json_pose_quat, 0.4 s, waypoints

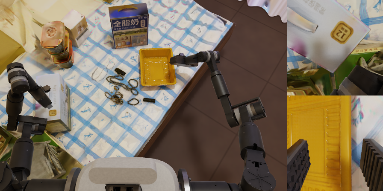R 773 -234 108, 39 36 -85, 7 -93 -36, 40. L 419 425 324, 0 1 -100, -70 -71 0, 80. Camera -31 -48 1345, 43 1 -90, 1 -100 0
{"right": {"position": [0.773, -0.234, 0.108], "rotation": [0.187, -0.961, 0.004, -0.205], "gripper": 0.040}, "left": {"position": [0.419, 0.425, 0.324], "rotation": [0.003, -0.926, 0.378, 0.001], "gripper": 0.080}}

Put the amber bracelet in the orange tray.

{"right": {"position": [0.769, -0.217, 0.109], "rotation": [0.182, -0.962, -0.002, -0.205]}, "left": {"position": [0.419, 0.427, 0.325], "rotation": [0.003, -0.926, 0.378, 0.000]}}
